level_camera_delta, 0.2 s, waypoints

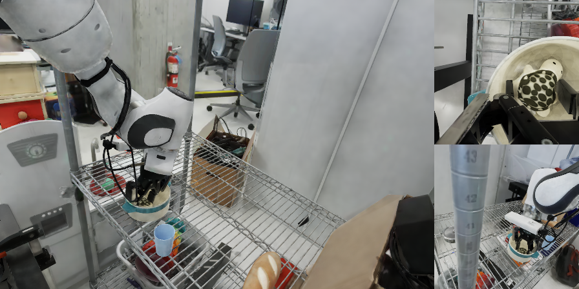R -145 541 573, -25 97 -4, 60 19 78, 54. Camera 563, 6 49 87, 99 -12 0

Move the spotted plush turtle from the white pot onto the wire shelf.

R500506501502499499501
